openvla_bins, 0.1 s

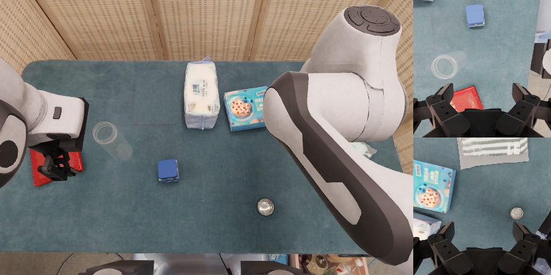R 198 -26 633, -3 38 92, 40 85 -34, 85. L -287 32 574, 0 37 93, 2 93 -37, 85. Camera 860, 1 -36 -93

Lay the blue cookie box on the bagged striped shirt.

126 121 134 127 124 119 255 128 128 128 128 128 128 255
